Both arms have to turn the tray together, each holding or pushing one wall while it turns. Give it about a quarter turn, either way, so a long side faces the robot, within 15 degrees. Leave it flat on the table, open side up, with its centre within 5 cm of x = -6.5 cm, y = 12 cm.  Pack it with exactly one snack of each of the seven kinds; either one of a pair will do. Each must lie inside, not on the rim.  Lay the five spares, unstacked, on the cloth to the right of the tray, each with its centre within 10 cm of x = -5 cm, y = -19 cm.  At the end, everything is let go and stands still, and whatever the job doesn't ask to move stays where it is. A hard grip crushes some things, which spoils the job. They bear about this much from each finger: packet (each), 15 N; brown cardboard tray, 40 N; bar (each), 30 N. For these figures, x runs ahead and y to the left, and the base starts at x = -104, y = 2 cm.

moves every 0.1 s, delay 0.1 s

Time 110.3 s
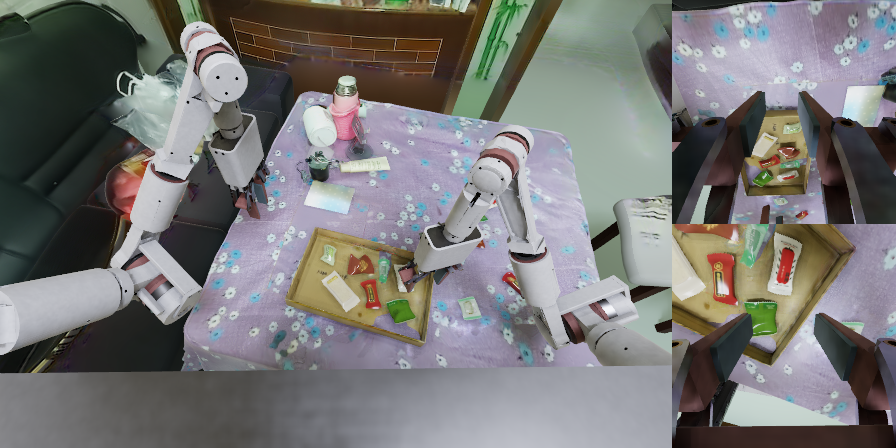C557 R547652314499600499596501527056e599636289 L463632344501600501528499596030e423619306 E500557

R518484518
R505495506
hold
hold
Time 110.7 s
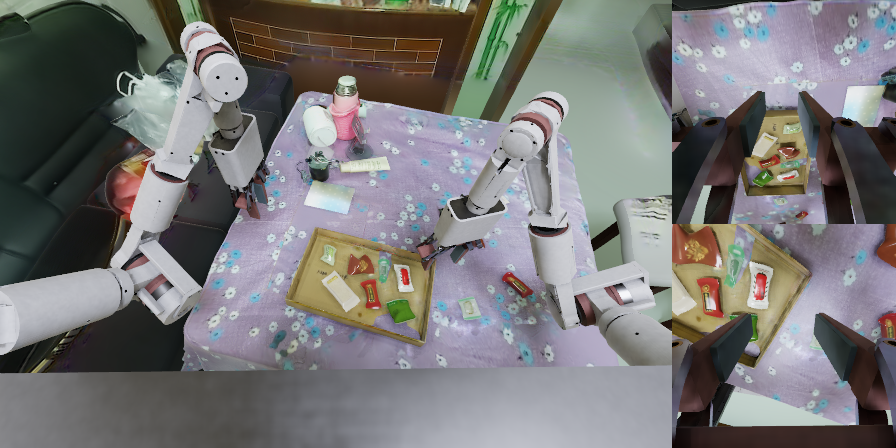C557 R554646321499600500597501525056e605632294 L463632344501600501528499596030e423619306 E500557

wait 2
R505503508499500501500e506499500
R519514530e523496500
R540526554498500500500e541491500
R563533568e552487499
R579534569500502499500e555484496
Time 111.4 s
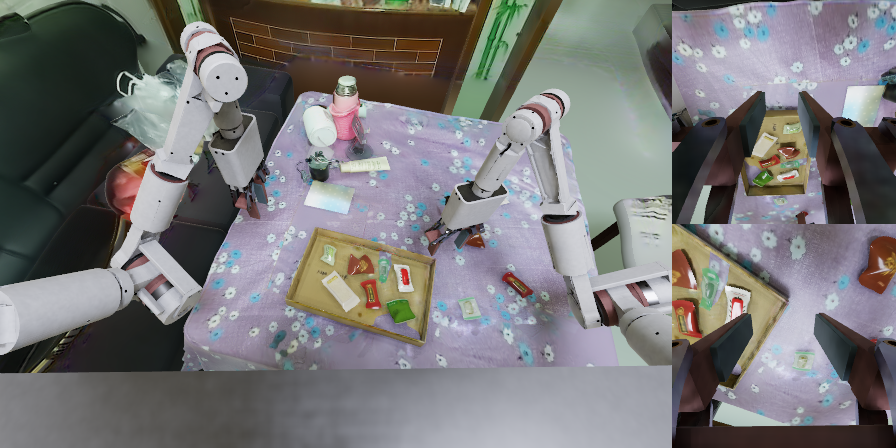C557 R564655337498600498596503528056e614630294 L463632344501600501528499596030e423619306 E500557

R579529556501503498500e547485493
R557519533501502498500e530490495
R524507512e512496497
R505501502
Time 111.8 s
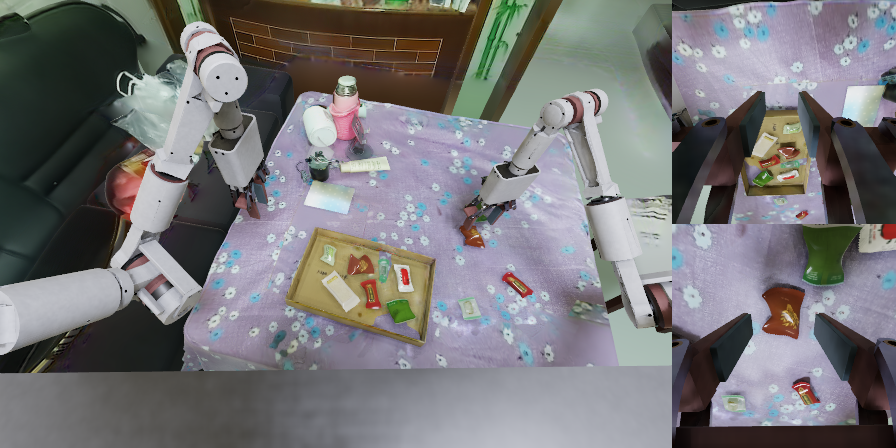C557 R591665357500600500597501525056e630625292 L463632344501600501529499596030e423619306 E500557

hold
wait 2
R499512499500502500500e503502495
R498537497500505500500e510505487
R498542495500505500500e511505485
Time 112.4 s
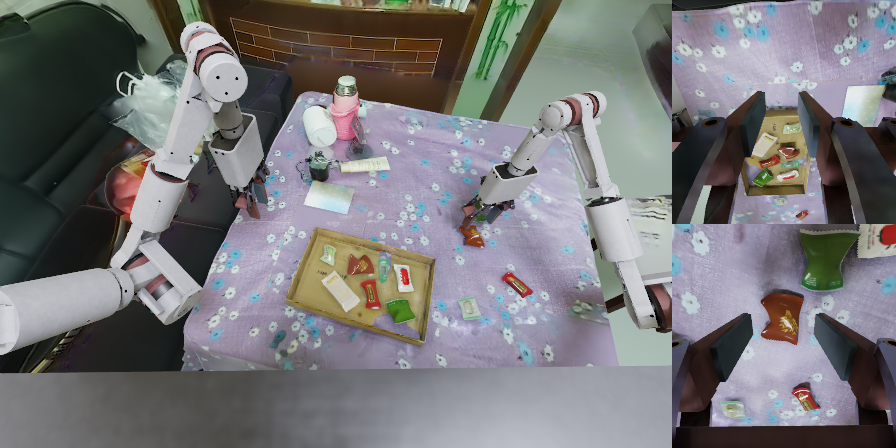C557 R589671358499600501598501522056e632626291 L463632344501600501528499596030e423619306 E500557

R501523494e506503492
R501505498
hold
hold
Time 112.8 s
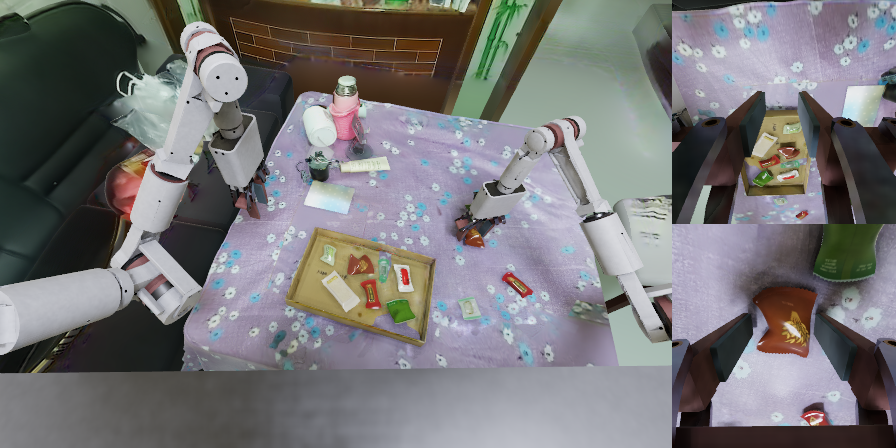C557 R589678356499600500598501520056e634627287 L463632344501600501528499596030e423619306 E500557

hold
R500499500500500500495
R500499500500500500495
R500500500500500500495
R500500500500500500495
R500499500500500500495
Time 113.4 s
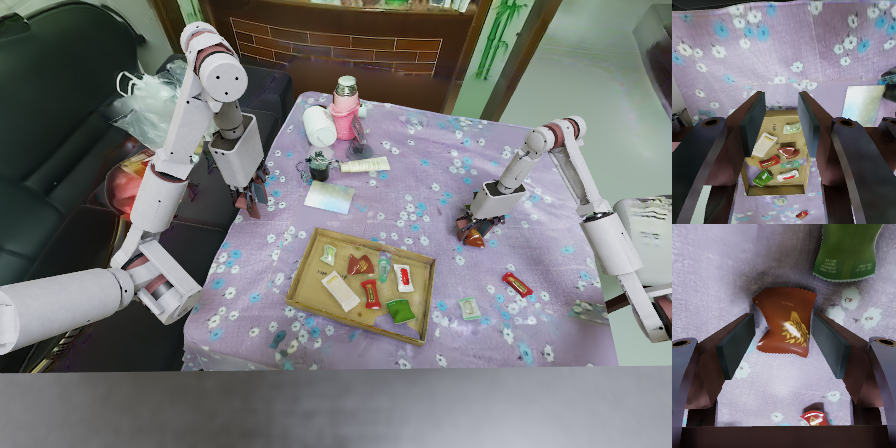C557 R589678356499600500598501520051e634627287 L463632344501600501528499596030e423619306 E500557

R500499500500500500495
R500500500500500500495
R500500500500500500495
R500499500500500500495
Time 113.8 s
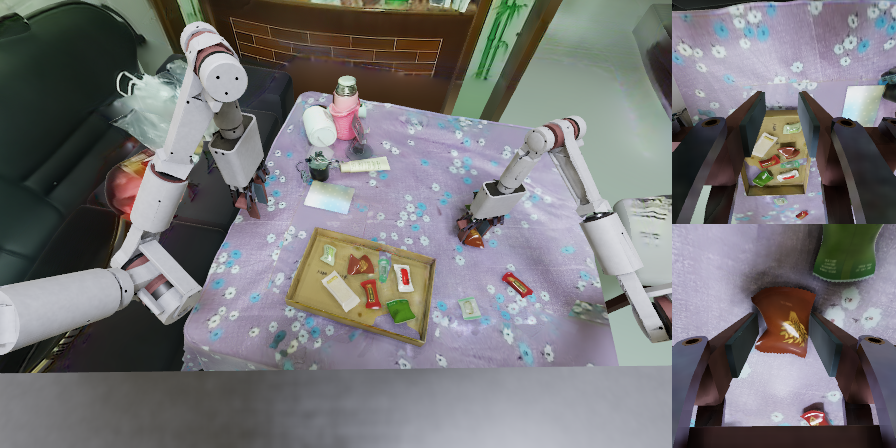C557 R589678356499600500598501520045e634627287 L463632344501600501528499596030e423619306 E500557

R500500500500500500495
R500500500500500500495
R500500500500500500495
R500500500500500500495
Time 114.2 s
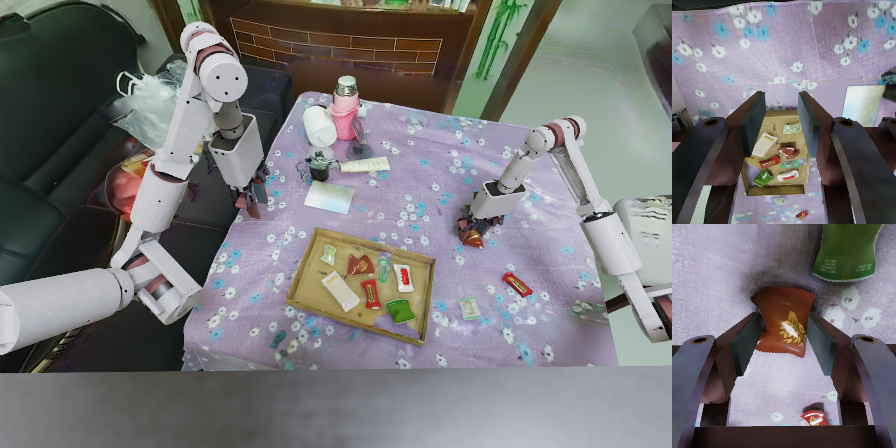C557 R589678356499600500598501520042e634627288 L463632344501600501528499596030e423619306 E500557

R500487500499500500495
R500475500499500500506
R501467491501507500500
R502465479501513500500
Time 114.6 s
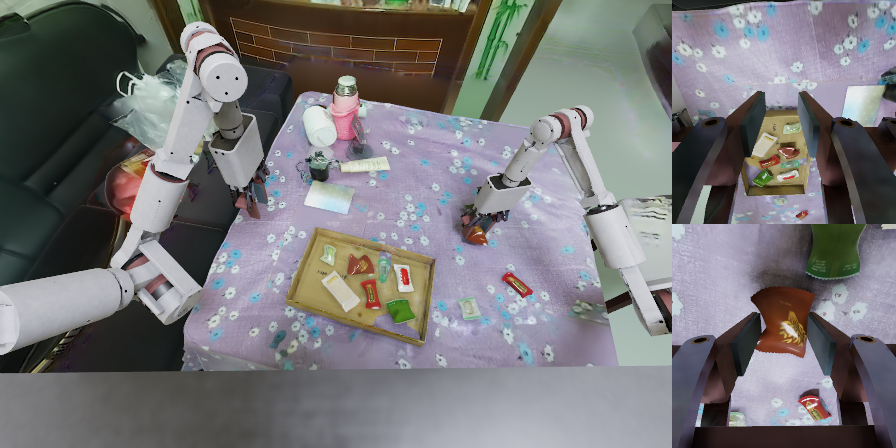C557 R590671355500600499598501518042e634626289 L463632344501600501528499596030e423619306 E500557

R503470470500515500500
R503474465500515500500
R504476464501515500500
R504476464501515500500
